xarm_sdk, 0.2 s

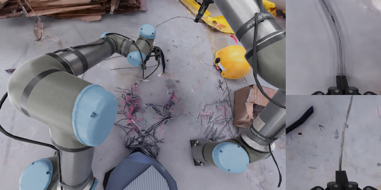R 733 -381 251, 0 0 -100, 86 -50 0, 3. L 571 -63 20, 0 0 -100, -100 2 0, 3. Camera 115 17 758, 32 -8 -94, -8 -100 6
right.set_servo_cartesian([733.1, -380.8, 250.9, -179.9, -0.2, 59.9])
right.set_gripper_position(32)
left.set_servo_cartesian([570.7, -63.2, 19.6, 179.9, 0.1, -91.0])
left.set_gripper_position(26)

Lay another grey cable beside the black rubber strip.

right.set_servo_cartesian([733.1, -380.9, 251.0, -179.9, -0.1, 59.9])
right.set_gripper_position(0)
left.set_servo_cartesian([569.6, -63.1, 17.3, 179.8, 0.1, -91.1])
left.set_gripper_position(5)
